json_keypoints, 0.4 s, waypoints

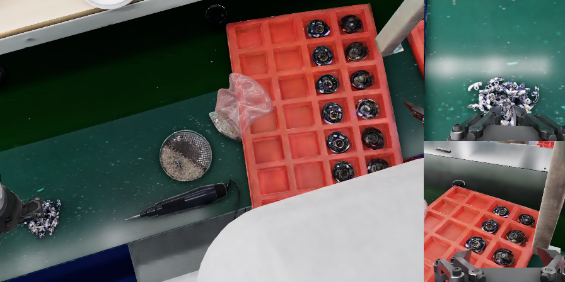R 287 -465 194, 74 28 -61, 35 -94 0, 89. L 294 369 26, 0 -1 -100, -2 -100 1, 18. Camera 104 25 1084, 22 -7 -97, -29 -96 0
{"right": {"points": [198.3, -498.9, 267.0, 267.9, -413.8, 194.2, 306.6, -516.1, 193.8]}, "left": {"points": [293.9, 369.7, 145.8, 294.0, 350.0, 25.9, 294.6, 387.9, 25.7]}}

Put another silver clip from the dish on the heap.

{"left": {"points": [304.5, 210.9, 174.3, 306.1, 192.4, 54.2, 303.2, 229.8, 54.3]}}
